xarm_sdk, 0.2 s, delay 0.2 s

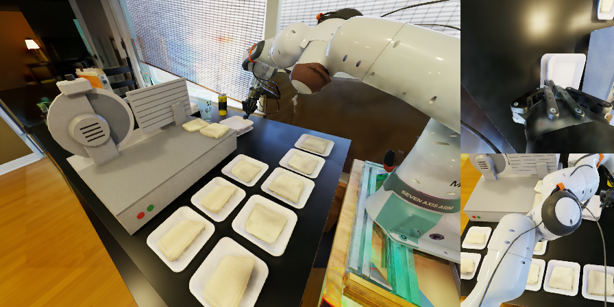R 681 -284 59, 9 46 -88, 18 86 47, 8. Camera 198 494 473, 50 -63 -59, -80 -60 -4
arm.set_servo_cartesian([681.1, -283.7, 58.6, 151.8, -0.2, 168.3])
arm.set_gripper_position(80)

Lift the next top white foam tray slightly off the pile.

arm.set_servo_cartesian([680.8, -283.9, 50.9, 151.7, -0.2, 168.3])
arm.set_gripper_position(72)
